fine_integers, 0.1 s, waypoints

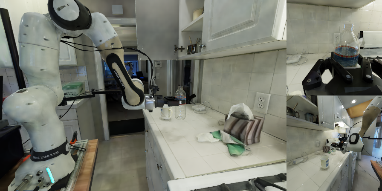R 655 55 198, 97 -24 0, -24 -97 3, 64. Camera 286 -521 382, 23 95 -22, 97 -24 -4
65456,5472,19819,20844,-2172,20802,6449

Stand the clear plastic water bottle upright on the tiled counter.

65088,4780,12778,21251,-2081,21127,6408
